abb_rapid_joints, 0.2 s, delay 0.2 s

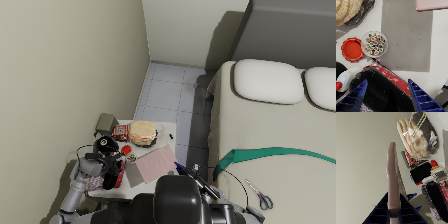R joints -3 -48 58 -105 -37 -36 10, 288 -27 171, 71 70 4, -27 33 -90, 12. L joints 15 64 22 -124 82 82 130, 268 340 171, 22 -34 -92, -84 -53 0, 69. Camera 72 -5 1328, 46 3 -89, 3 -100 -2
T_ROB_R: MoveAbsJ [-2.8,-48.4,58.2,-104.7,-36.8,-36.1,9.7], vmax, fine, tool0;
T_ROB_R: g_MoveTo 12.4;
T_ROB_L: MoveAbsJ [15.3,64.2,22.0,-124.3,82.3,81.7,129.7], vmax, fine, tool0;
T_ROB_L: g_MoveTo 69.2;

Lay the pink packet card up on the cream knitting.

T_ROB_R: MoveAbsJ [-3.8,-48.2,58.4,-104.8,-37.3,-36.5,11.0], vmax, fine, tool0;
T_ROB_R: g_MoveTo 0.0;
T_ROB_L: MoveAbsJ [15.3,64.5,23.0,-122.3,83.4,82.1,130.9], vmax, fine, tool0;
T_ROB_L: g_MoveTo 68.3;
